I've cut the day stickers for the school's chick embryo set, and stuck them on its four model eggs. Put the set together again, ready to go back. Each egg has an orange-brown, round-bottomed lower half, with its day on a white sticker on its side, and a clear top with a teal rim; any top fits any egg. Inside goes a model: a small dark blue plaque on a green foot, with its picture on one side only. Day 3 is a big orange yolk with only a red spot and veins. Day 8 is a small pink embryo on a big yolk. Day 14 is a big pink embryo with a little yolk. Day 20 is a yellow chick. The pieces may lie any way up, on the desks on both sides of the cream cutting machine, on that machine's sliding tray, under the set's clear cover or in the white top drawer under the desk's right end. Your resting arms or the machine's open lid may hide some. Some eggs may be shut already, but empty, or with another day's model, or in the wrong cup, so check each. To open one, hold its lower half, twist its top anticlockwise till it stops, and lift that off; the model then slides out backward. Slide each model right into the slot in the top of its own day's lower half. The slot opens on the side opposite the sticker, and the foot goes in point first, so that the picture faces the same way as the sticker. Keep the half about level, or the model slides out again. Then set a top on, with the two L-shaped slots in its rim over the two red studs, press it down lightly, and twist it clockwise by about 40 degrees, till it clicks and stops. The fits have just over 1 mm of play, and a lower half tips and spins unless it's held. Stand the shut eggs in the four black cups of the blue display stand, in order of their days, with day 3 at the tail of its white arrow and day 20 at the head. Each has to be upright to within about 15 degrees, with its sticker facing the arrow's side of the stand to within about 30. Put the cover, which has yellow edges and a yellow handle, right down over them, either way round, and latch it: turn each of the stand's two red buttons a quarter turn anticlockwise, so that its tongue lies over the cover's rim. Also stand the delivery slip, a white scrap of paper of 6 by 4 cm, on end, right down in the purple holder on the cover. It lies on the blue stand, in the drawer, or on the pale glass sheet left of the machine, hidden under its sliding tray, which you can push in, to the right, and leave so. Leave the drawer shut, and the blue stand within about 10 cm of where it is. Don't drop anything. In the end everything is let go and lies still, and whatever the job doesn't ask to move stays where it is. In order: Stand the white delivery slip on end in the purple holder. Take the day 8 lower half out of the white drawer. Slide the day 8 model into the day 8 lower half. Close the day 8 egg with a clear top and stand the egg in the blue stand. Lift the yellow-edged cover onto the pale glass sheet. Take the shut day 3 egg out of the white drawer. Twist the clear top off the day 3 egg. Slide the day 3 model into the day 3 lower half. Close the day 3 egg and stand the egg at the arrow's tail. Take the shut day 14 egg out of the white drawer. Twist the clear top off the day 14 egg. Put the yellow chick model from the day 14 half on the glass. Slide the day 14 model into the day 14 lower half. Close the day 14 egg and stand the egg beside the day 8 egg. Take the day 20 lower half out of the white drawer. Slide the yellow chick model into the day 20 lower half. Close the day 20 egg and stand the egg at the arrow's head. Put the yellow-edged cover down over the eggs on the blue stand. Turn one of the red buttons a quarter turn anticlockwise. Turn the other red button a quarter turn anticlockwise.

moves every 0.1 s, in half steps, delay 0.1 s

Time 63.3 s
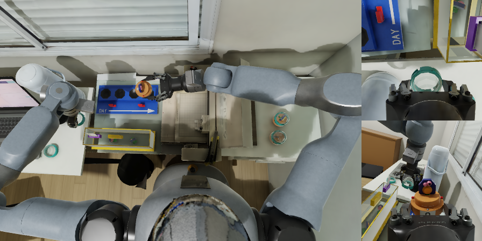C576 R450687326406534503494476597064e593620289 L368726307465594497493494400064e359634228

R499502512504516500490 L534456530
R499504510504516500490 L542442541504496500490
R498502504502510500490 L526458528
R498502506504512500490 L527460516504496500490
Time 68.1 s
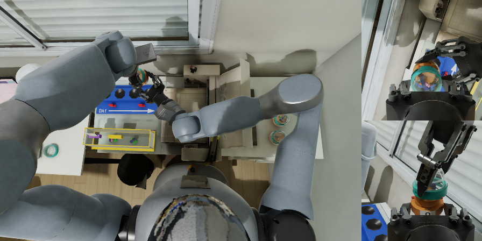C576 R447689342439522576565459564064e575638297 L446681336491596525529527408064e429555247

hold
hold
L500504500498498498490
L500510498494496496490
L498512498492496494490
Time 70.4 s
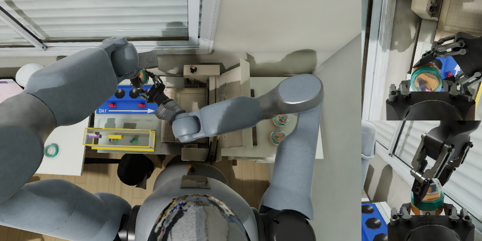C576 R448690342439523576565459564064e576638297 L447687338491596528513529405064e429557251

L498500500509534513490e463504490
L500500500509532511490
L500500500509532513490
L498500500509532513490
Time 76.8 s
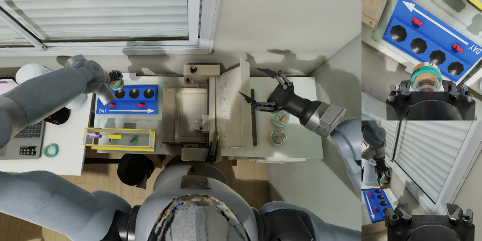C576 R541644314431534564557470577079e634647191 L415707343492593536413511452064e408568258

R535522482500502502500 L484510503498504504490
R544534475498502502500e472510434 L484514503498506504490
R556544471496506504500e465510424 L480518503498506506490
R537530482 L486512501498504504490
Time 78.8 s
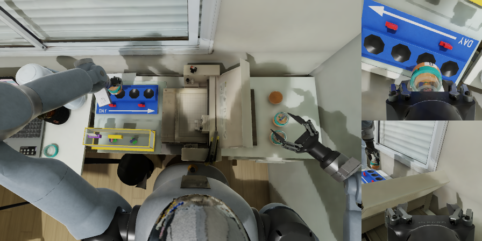C576 R577685290441533574573483566079e602656146 L409722343489595531405499469064e409576269

R525540480498508504500 L498510504
R528550476498508504500 L498512506
R536564470496510506500 L498516504
R523542481498506504500 L496510504
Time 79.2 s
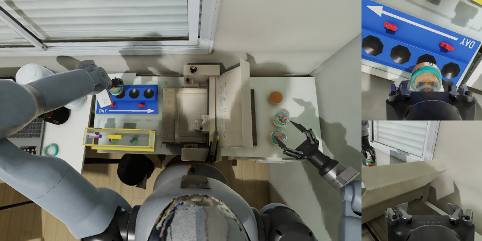C576 R582693286444532576577485562079e597656143 L409724343489595531405499469064e409577270

R525542480498508504500 L496508504
R528550476498510504500 L496510504
R536562472496512506500 L496514502
R523540483498508504500 L498508502
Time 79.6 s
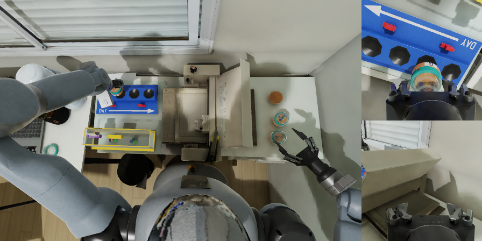C576 R587702282448532579581489558079e593657141 L409726343489595531405499469064e409579272

R525540483500508504500 L498508504
R529550480500510504500 L498510506
R536564474498512506500 L496512504
R523540483498508504500 L496506504
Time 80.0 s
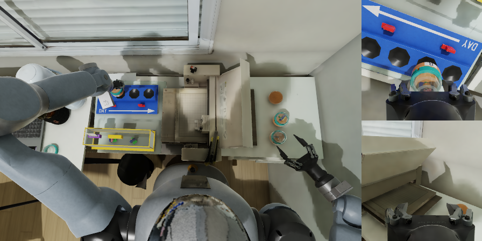C576 R594713277453531583585492552079e589659140 L409729343489595531405499469064e409580273

R523542483498508504500 L496504504
R527552482500510504500 L498504504
R536566476498512506500 L498504504
R525542485500508504500 L498502504
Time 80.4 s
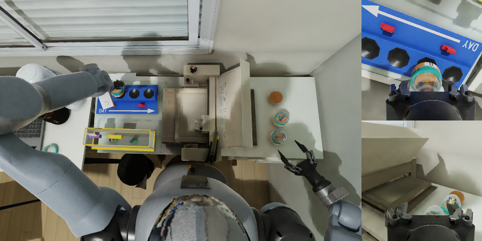C576 R598722273457531585588495547079e587662139 L409730343489595531405499469064e409581273

R521542489500508504500 L496500504
R519548491500510504500 L496500504
R519552491498510506500 L496500504
R516540495500508504500
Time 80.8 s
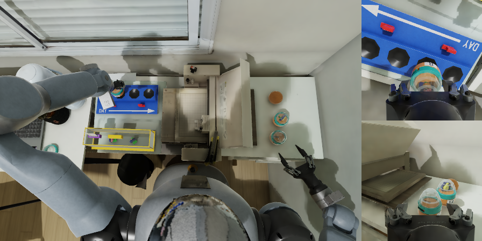C576 R602731271461530587591498541079e585666140 L409730344489594531405499469064e409581274

R512526497
R504520504e506510506
R499516512
R495514516
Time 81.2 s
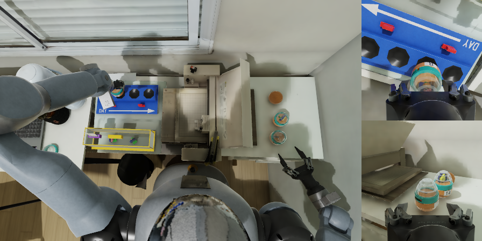C576 R604737271464530588592500538079e585669141 L409730344489594531405499469064e409581274

R497510514
R497508512
R499508510
R497510510
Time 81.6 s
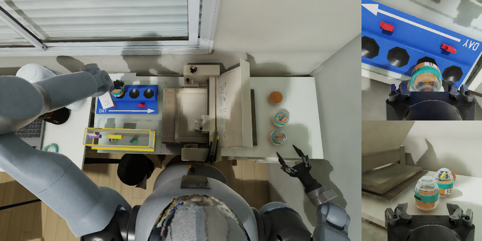C576 R603739273464530588592500538079e586670143 L409730344489594531405499469064e409581274

R497508512
R497504510
R500500506
hold
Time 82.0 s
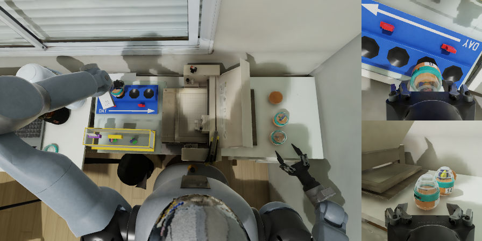C576 R603740274464530588592500538079e586672144 L409730344489594531405499469064e409581274

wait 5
L500504500
L498510498
L500510498
L500510498
L500510500502500500490
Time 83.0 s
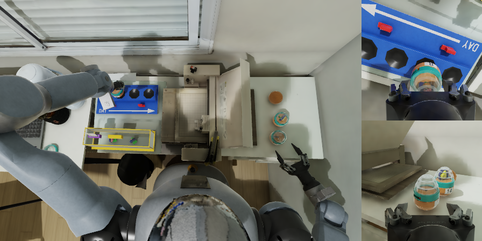C576 R603740274463530588592499539079e587672144 L408731343488594531405498469064e408582275

L500508500
L502510496
L504514496
L504514496
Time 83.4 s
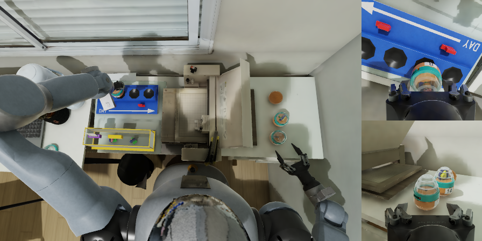C576 R603740274463530588592499539079e587672144 L408733344488594532405498468064e408583275

L504512498
L504510502
L506510502
L508510502
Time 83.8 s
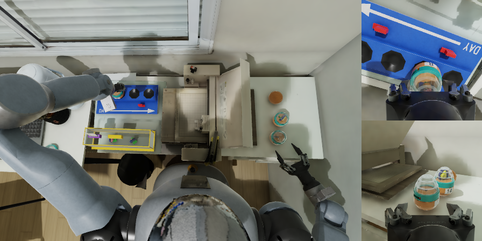C576 R603740274463530588592499539079e587672144 L407736343488594531405498468064e408585277

L508510502
L506510502
L500500500
L500500500
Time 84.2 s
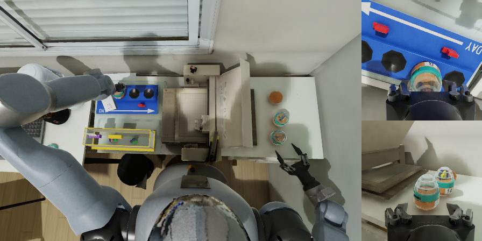C576 R603740274463530588592499539079e587672144 L408737344488594532405498468064e408586277

L500498498
hold
hold
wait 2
L502500498500500500514
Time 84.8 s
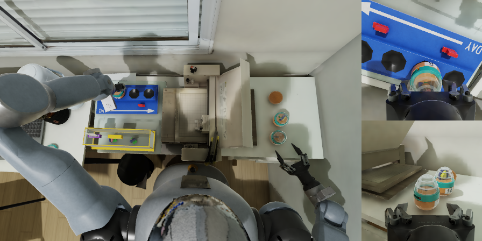C576 R603740274463530588592499539079e587672144 L408736344488594532405499468064e408586277

L502500498500500500509
L502500500500500500507
hold
hold
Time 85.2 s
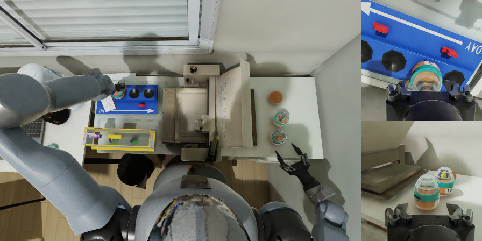C576 R603740274463530588592499539079e587672144 L408736344488594532405499468072e408585277

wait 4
L505472488
L507442478
L508420466498486492500
L507418454497472484500
